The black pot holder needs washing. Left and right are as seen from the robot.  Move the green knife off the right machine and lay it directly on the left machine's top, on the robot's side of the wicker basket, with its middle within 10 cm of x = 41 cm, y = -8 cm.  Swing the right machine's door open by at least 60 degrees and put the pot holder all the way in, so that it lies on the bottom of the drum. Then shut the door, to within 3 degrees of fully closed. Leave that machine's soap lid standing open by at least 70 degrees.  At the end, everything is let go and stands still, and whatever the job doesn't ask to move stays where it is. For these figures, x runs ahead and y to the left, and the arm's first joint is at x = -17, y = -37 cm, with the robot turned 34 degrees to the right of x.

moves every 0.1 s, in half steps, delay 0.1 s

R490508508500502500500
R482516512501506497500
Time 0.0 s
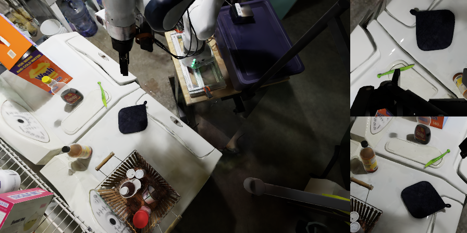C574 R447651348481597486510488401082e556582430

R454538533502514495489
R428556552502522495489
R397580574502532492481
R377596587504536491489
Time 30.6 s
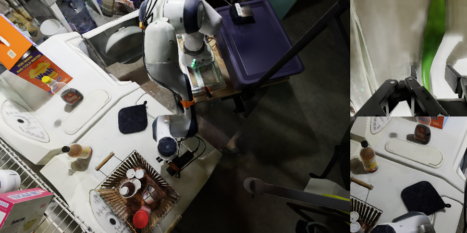C574 R489732266498600500423499436042e495607370

R498434508
R497404511
R484398525495492498500
R471404539493484499500
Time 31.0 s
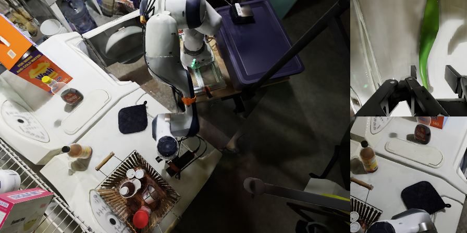C574 R488721266498600500423498437042e496602374

R443438578486462503490
R421466613480442505490
R402488640472426507484
R393498654466422510492
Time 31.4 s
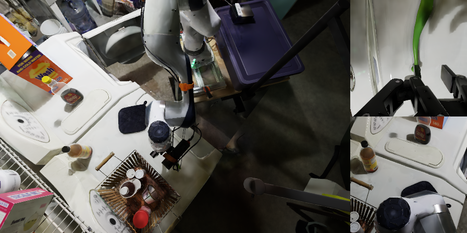C574 R478712275498600491439492421030e497594386

R419500625474440510494
R428498618475444512492
R456494584481456511492
R454492581478452510494
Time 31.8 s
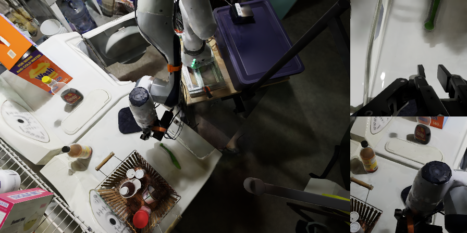C574 R465713293501598479465480408015e497587399

R453492572479458512500
R440492577477454513492
R440492573480460513492
R432492579478456514495
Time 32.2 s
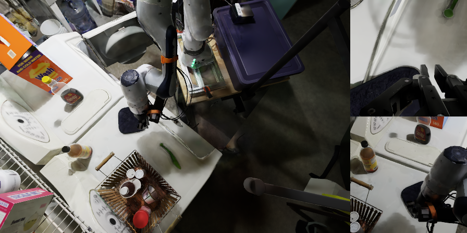C574 R459713303504595470486471405007e498584406

R440492568480460513500
R433494569478454514495
R426496569477450515494
R425502554478456514493
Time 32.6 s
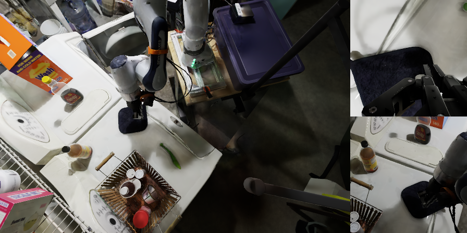C574 R450712314508593463508463408002e497583413

R431510536482466508500
R439522497486478503500
R444532465489486501500
R450530452492492502500
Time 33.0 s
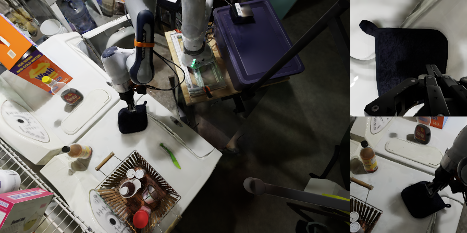C574 R441716320510591460521459411000e490585418

R458526450492496502500
R469516460492498502500
R473506472495500503500
R476502481496502505500
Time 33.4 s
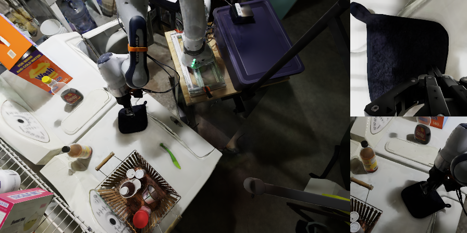C574 R439719316513590458523456413000e483589417

R476500486497502506500
R478500489498502505500
R478500489498502505500
R483500491
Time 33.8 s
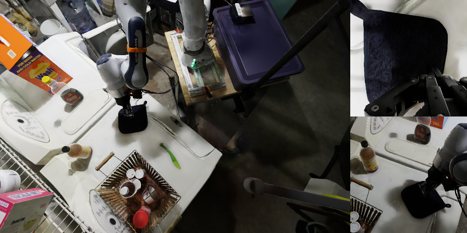C574 R438719315512590458524457413000e482590417

R489500492
R494502497
hold
hold
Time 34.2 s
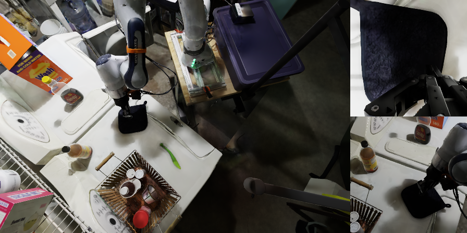C574 R436719314511590457523456413000e481591416

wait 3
R499510498
R497520495
R493536492
R491548489
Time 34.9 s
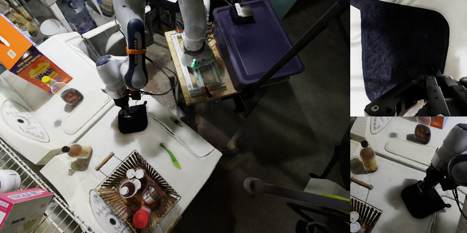C574 R436721314510590458524457413000e479592416

R493550488
R494548490
R495540491
R497532495
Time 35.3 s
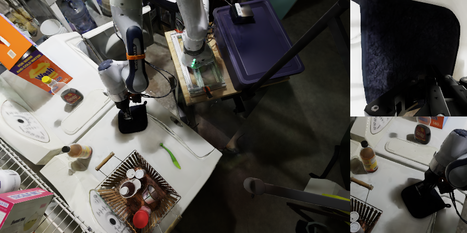C574 R435728313510590458523457413000e475595414

R510522492
R522514490
R549512484
R573514482497498499500
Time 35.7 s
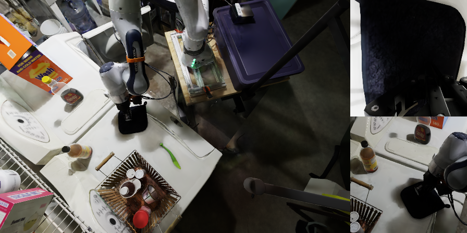C574 R436729311510590457523456413000e473597412

R587516483494492497500
R597516485490484494500
R581516494489486492500
R560514501490486494500
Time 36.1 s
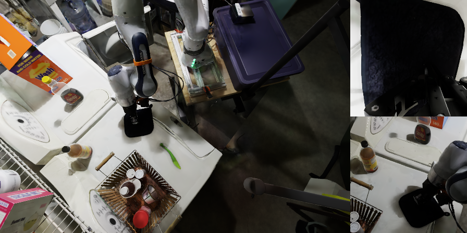C574 R447730306512588455527453416000e473598411

R537512509493490495500
R526512513495492496500
R524512514497494495500
R524512514498494497500
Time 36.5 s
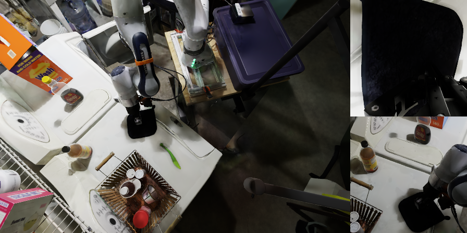C574 R449730305514587452528451418000e472599413

R524512514500494496500
R521510513500494496500
R522510515500494496500
R521510513500494496500
R529512523500494496500
R535512531500494496500
R538512536
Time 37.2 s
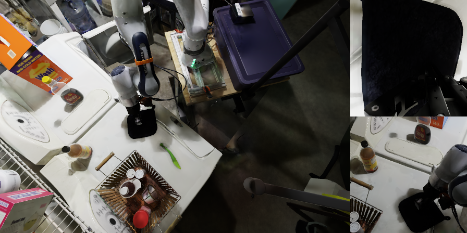C574 R450730306515587452529450418000e471599414

R536512540
R528512535
R523512529
R515498523
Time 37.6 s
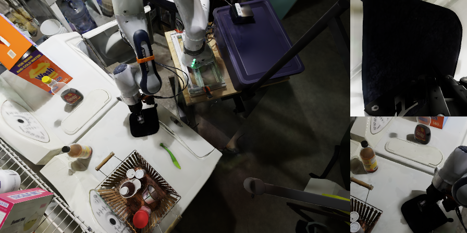C574 R453730308515586452529449419000e471599416

R513484520
R510464522
R506444524
R505442541492500498514
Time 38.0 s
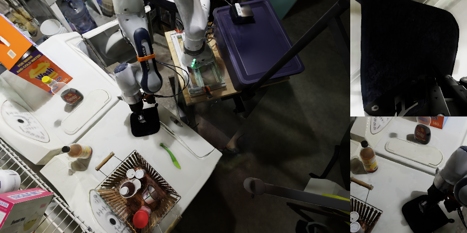C574 R454728308517585451529448420000e472598420

R504448560481502495509
R509464598464504488521
R512474624446506482513
R512480615438508480522
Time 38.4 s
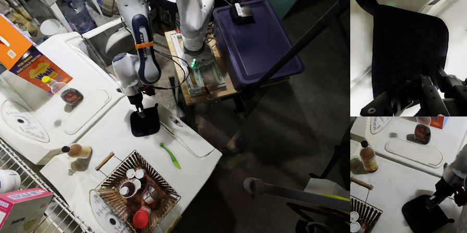C574 R455723320519580443526440424020e472601437

R511476590431508479514
R510482554429512484509
R508490530431516488500
R504516516432522490500
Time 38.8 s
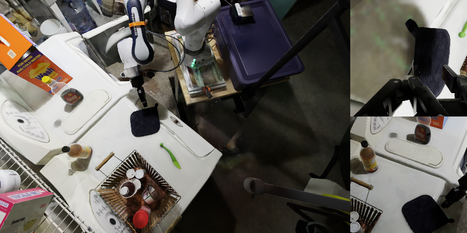C574 R456724335523559423516420443036e470621469

R501534506432528490500
R497530499442526491500
R493518492450522493500
R486500487467516498500
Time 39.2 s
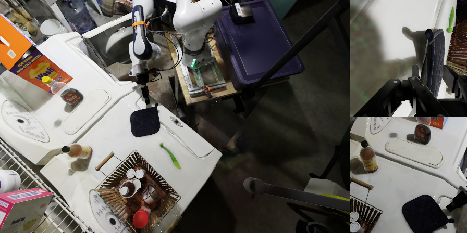C574 R458731338517536408505407464036e473649487

R481492490480510502500
R485492494491504505500
R488496500
R491500505
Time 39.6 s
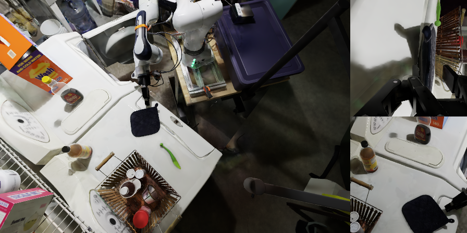C574 R457730336513528405503404472036e477661491

R492500507
R492500507
R496500505
R498498505
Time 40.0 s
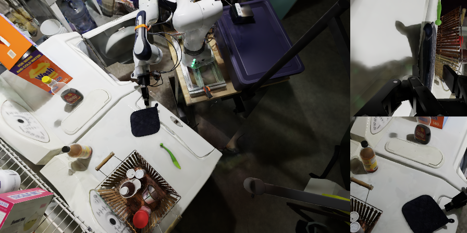C574 R456730336513528405505404472036e477662491

R500498504
R500498504
hold
hold
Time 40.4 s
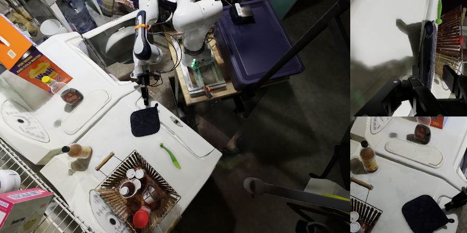C574 R456730336512529405505404472036e478661491

R504498503
R505498502
R505498502
R505500502
hold
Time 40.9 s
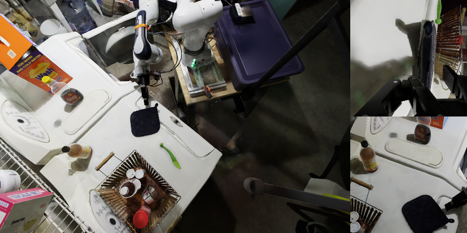C574 R456730336513528405505404472036e478661492

hold
hold
hold
hold
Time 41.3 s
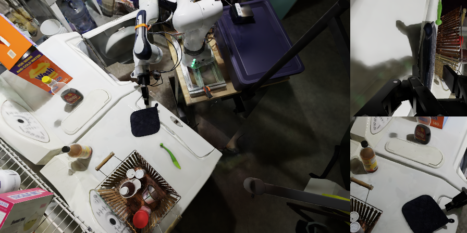C574 R456730337513529405505404472036e477661491

hold
R499500489
R500502479
R501502469
R503504460
R502504451
R502504446
R499504445
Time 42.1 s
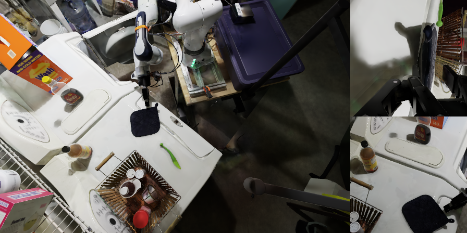C574 R458730333513530405507405471036e474662489

R495506446497502495500
R492506449497504495500
R492508452497504495500
R492506461497504495500
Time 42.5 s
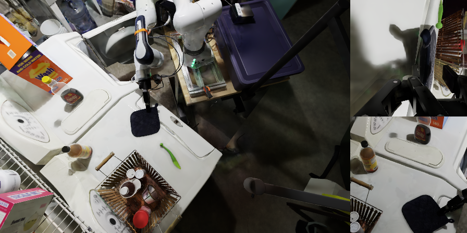C574 R459730328513530405507405471036e471664486

R490506469497504495500
R489506476499502494464
R489504481499502494464
R489504481499502494467
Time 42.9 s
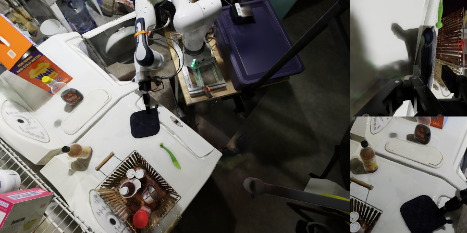C574 R458730327513529405507404471024e469666484

R492504482499502494476
R495506482498502497485
R497506486498502497489
R498506492499502498490
